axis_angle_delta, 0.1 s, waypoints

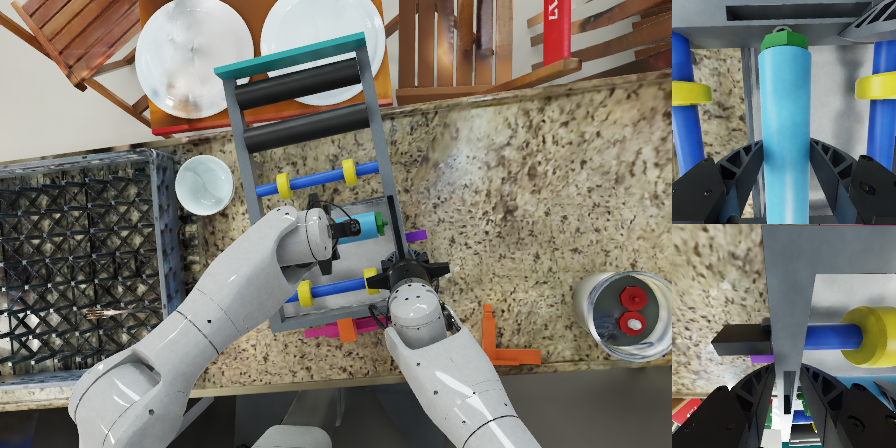R 422 -216 99, 40 9 -91, -21 98 1, 24. L 456 -75 96, 1 -8 -100, -98 -19 0, 52. Camera 476 -204 1101, 0 12 -99, 1 -99 -12

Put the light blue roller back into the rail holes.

right position: 0.2 -0.2 0.0; rotation: -0.69 -0.10 -0.71 0.9; gripper: 0.0
left position: 0.2 -0.4 -0.4; rotation: 0.50 0.80 0.32 0.3; gripper: 1.1
